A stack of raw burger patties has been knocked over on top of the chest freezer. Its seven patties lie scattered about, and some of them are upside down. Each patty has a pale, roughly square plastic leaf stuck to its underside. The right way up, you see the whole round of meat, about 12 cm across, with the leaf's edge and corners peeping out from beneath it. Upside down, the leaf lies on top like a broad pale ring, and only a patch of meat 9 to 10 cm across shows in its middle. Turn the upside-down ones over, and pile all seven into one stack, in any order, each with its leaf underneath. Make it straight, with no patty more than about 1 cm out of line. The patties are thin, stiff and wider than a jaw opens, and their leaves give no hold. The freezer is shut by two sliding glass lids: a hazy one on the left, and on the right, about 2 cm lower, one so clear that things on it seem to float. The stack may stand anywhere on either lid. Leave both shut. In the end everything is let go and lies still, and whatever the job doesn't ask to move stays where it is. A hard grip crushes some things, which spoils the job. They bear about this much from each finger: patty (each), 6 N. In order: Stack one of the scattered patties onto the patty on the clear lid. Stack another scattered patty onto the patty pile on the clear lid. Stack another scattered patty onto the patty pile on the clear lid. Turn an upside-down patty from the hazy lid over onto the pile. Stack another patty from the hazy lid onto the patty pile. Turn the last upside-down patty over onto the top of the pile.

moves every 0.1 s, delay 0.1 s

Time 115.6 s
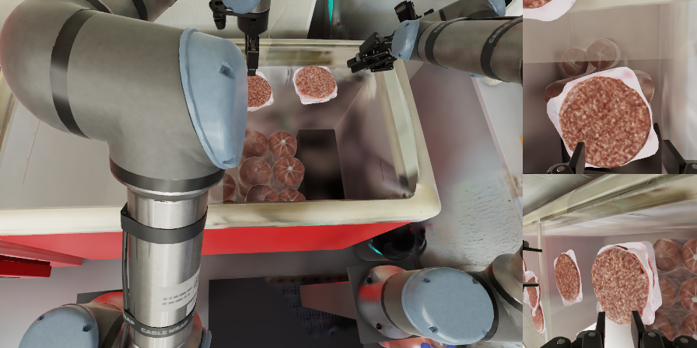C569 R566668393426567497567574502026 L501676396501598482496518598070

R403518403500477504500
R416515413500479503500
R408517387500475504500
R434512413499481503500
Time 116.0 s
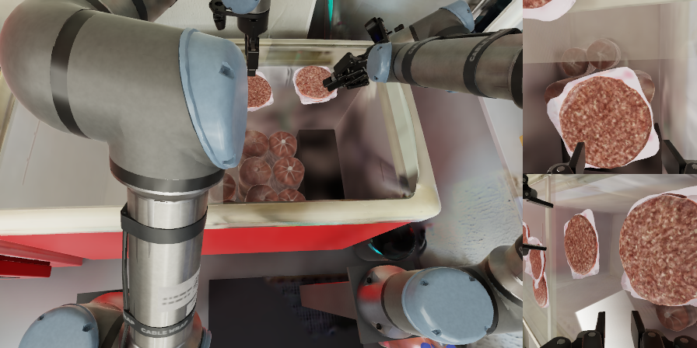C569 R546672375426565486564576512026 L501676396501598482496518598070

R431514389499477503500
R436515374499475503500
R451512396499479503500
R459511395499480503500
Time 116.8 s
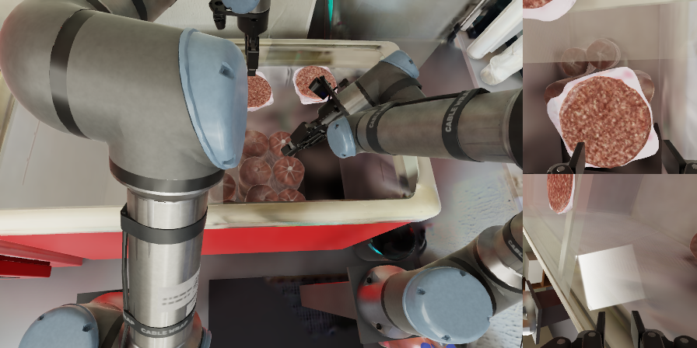C569 R523677330431562462554579530026 L501676396501598482496518598070

R498501490
R499501495
R500500497
R500500499
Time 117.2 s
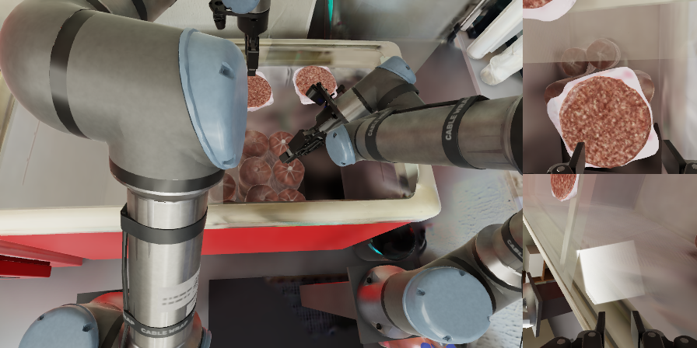C569 R522677328432562461553579531026 L501676396501598482496518598070

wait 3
L500513501
L499538503
L498551504
L498548502
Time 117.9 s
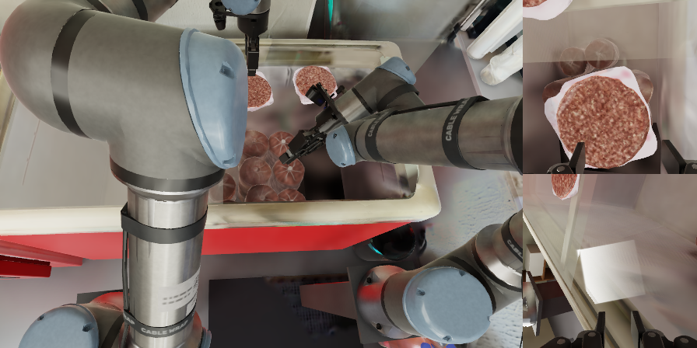C569 R522677328432561461553579531026 L501680397501599483496517598070

L498535501
L498522500
L498513500
L498507500
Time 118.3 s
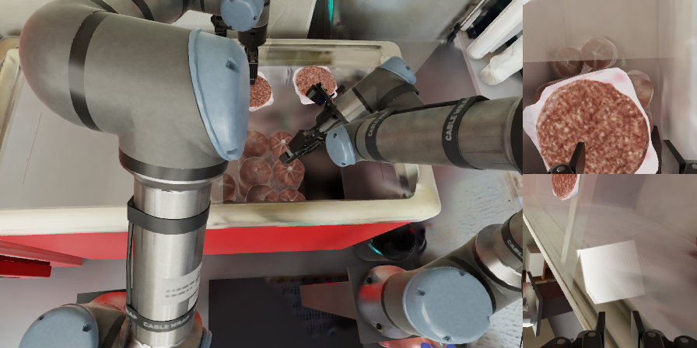C569 R522677328432561461553579531026 L501688398501598483496517598070

L498503500
hold
L499497500
L500496500
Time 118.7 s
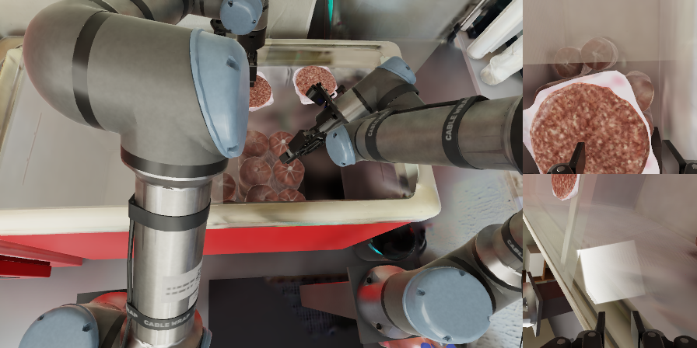C569 R522677328432561461553579531026 L501689397501598482496518598070

L500496500
L501496500
L501496501
L501496501
L501497501
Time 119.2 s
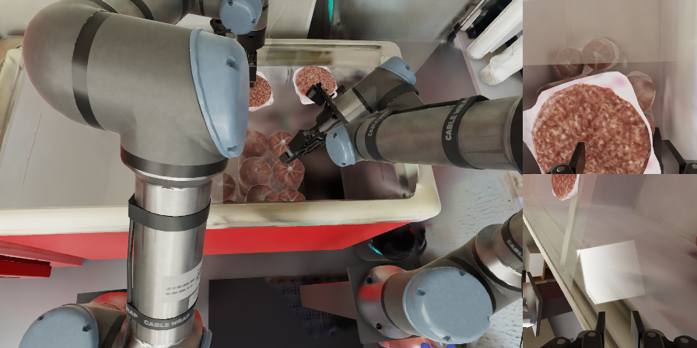C569 R523677328432562461553579531026 L501689397501598482496518598070

hold
hold
hold
hold
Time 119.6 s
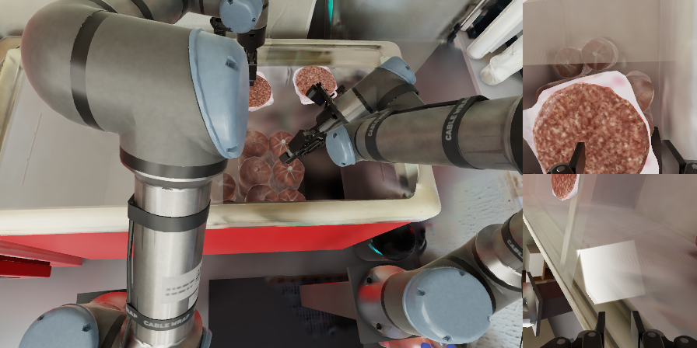C569 R523677328432562461553579531026 L501688398501598483496517598070

hold
L500502500
L500503499
L500504498
L500505497
L500505495
L500506494
L500505494
